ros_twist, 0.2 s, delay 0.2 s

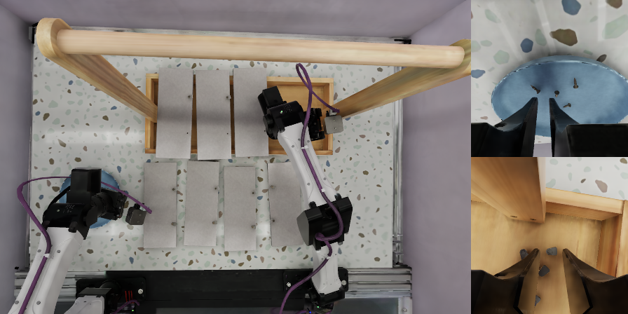R 460 -288 38, 7 -79 -60, -99 -12 4, 26. L 284 316 33, 3 -3 -100, -96 28 -4, 15. Camera 378 -20 900, 1 -6 -100, -2 -100 5

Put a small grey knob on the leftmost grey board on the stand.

right_twist: {linear: {x: -0.003, y: -0.001, z: -0.001}, angular: {x: 0.00, y: 0.00, z: 0.00}}
right_gripper: {position: 0.026}
left_twist: {linear: {x: 0.003, y: 0.000, z: 0.001}, angular: {x: 0.00, y: 0.00, z: 0.00}}
left_gripper: {position: 0.014}
